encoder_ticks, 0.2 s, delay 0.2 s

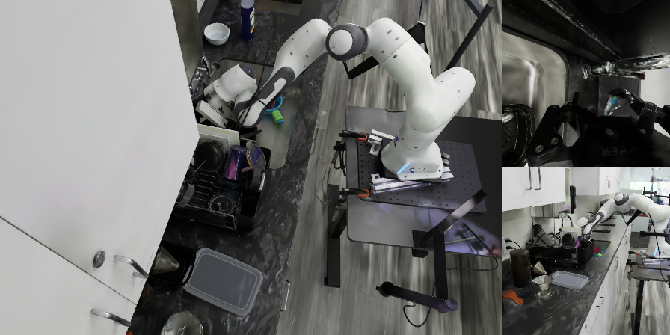R joints -39 71 39 -87 -31 188 79, 841 -46 63, 74 27 -62, 65 -4 76, 88. Camera 472 771 1187, 6 -50 -86, -99 -12 0
1603,2856,2488,1063,1694,4187,2952,88

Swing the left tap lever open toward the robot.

1577,2752,2449,930,1715,4190,2984,87
